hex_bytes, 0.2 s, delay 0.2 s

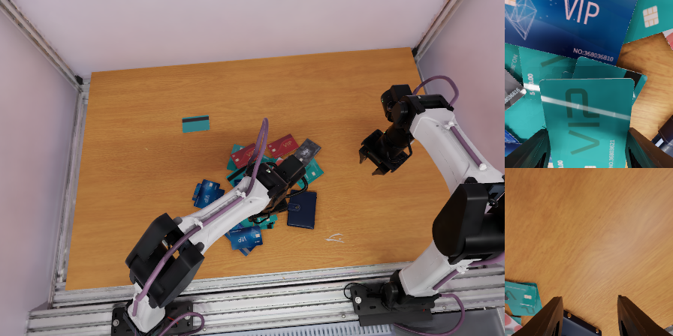R 300 771 288, -13 98 -12, 65 -1 -76, 38. L 17 823 185, -2 100 3, 95 1 31, 53. Camera 864, -2 94 34, 100 2 0

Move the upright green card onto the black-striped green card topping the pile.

8008008008008008009A58017FA83F80080080078A
